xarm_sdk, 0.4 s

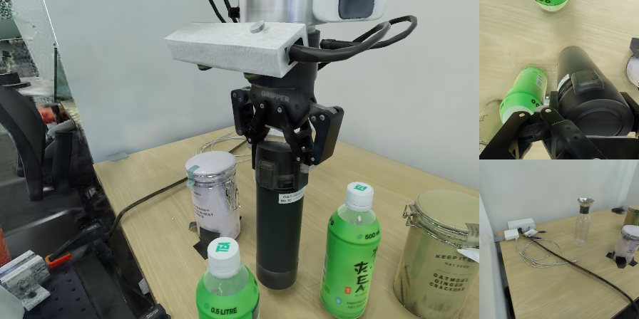R 369 -194 224, 1 3 -100, -1 100 3, 64. Camera 123 -399 404, 59 67 -45, 73 -68 -5
arm.set_servo_cartesian([369.3, -194.0, 223.7, 178.4, 0.5, -179.6])
arm.set_gripper_position(615)

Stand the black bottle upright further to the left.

arm.set_servo_cartesian([361.2, -193.9, 236.8, 179.9, -0.1, -180.1])
arm.set_gripper_position(232)
